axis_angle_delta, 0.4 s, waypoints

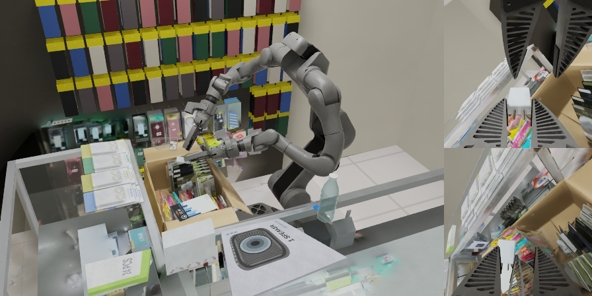R 515 -71 360, 62 39 -68, -34 -65 -68, 67. L 528 -2 335, 92 -27 -27, -38 -63 -68, 49. Camera 898 1486 1443, -28 -78 -56, -94 34 0

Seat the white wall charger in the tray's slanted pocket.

right position: 0.6 1.4 1.6; rotation: 0.44 0.06 -0.90 4.7; gripper: 6.8
left position: 0.3 -1.4 0.6; rotation: 0.82 -0.40 -0.41 2.5; gripper: 4.4
